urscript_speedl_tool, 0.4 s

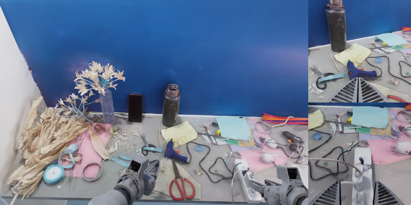R 434 753 394, -1 75 66, 100 -1 1, 56. L 35 707 442, 44 49 76, 88 -6 -47, 0. Camera 876, 2 66 75, 100 -3 0

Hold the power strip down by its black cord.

speedl(in_tool([0.000, 0.001, 0.000, 0.00, 0.00, 0.00]), a=5) # right
rq_move(137) # right
speedl(in_tool([0.011, 0.085, 0.080, -0.17, -0.08, 0.17]), a=5) # left
rq_move(255) # left
